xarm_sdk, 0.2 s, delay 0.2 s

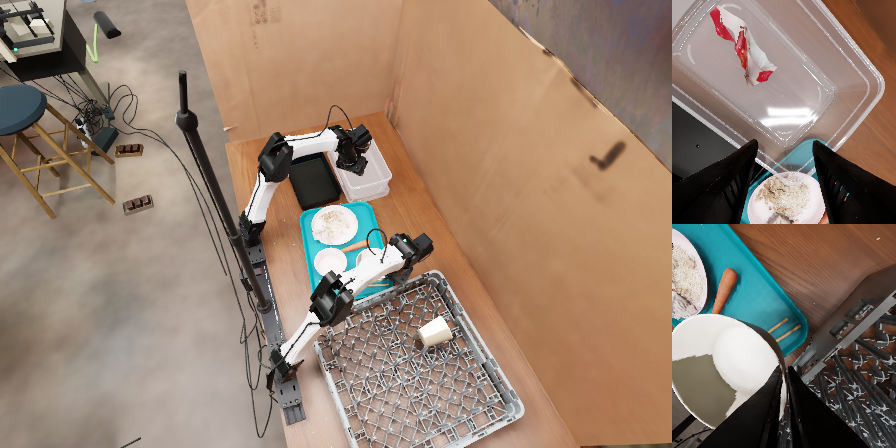R 412 -79 152, -3 24 -97, 63 -75 -20, 4. L 461 377 138, 30 12 -95, 66 -75 11, 59. Camera 91 -505 1277, 16 50 -85, 95 -31 0
right.set_servo_cartesian([411.6, -79.0, 152.0, -168.2, -7.4, 38.5])
right.set_gripper_position(39)
left.set_servo_cartesian([460.6, 376.7, 137.6, 173.2, -17.7, 43.4])
left.set_gripper_position(561)

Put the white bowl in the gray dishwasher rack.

right.set_servo_cartesian([397.2, -221.6, 182.4, -169.4, -10.5, 20.0])
right.set_gripper_position(0)
left.set_servo_cartesian([374.2, 278.2, 145.5, 177.5, -13.1, 32.4])
left.set_gripper_position(634)
